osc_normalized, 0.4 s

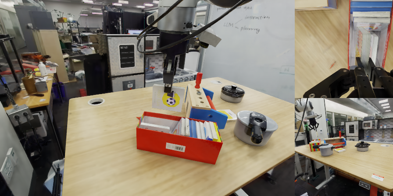R 573 366 221, 10 -7 -99, -72 69 -12, 13. Camera 249 639 392, 77 -46 -45, -51 -86 2

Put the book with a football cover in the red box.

[0.003, 0.054, -0.051, -0.005, -0.002, 0.023, 1.00]
